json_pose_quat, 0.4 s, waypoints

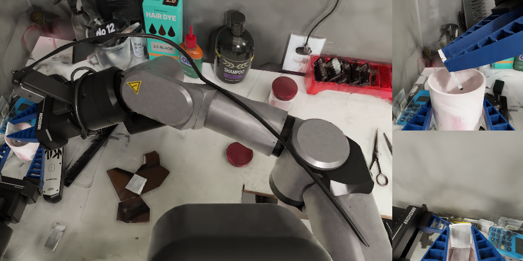R 397 308 167, -3 90 -43, 100 4 0, 25. L 394 310 107, 98 -21 0, -21 -98 0, 53. Camera -1 10 857, 49 -2 -87, -2 -100 1
{"right": {"position": [0.397, 0.308, 0.167], "rotation": [0.384, -0.587, -0.608, -0.371], "gripper": 0.025}, "left": {"position": [0.394, 0.310, 0.107], "rotation": [0.077, 0.704, -0.075, 0.702], "gripper": 0.053}}

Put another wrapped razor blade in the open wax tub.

{"right": {"position": [0.397, 0.304, 0.159], "rotation": [0.383, -0.587, -0.609, -0.371], "gripper": 0.000}, "left": {"position": [0.394, 0.309, 0.107], "rotation": [0.078, 0.704, -0.074, 0.702], "gripper": 0.011}}
